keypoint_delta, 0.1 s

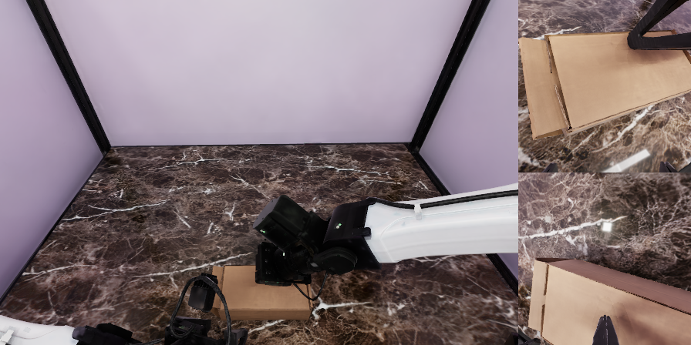R 2 507 282, -46 84 28, 89 43 14, 0. L -69 521 178, 45 65 61, 89 -30 -33, 70. Camera 580, -1 65 76, 100 1 0

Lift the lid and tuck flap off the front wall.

R498514499493498491493500491 L499499500504499498497501502
